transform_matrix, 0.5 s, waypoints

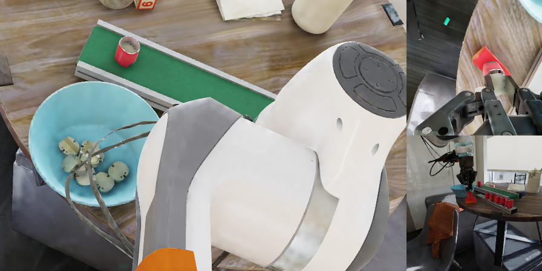R 494 -258 87, 4 0 -100, 100 -9 4, 23. Camera 298 0 711, 40 -34 -85, -14 -94 31
matrix: 0.085 0.996 0.039 0.494 0.996 -0.085 -0.001 -0.258 0.002 0.039 -0.999 0.087; gripper: 0.023

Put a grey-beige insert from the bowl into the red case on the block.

matrix: 0.086 0.995 0.046 0.494 0.996 -0.086 0.006 -0.257 0.010 0.045 -0.999 0.084; gripper: 0.000
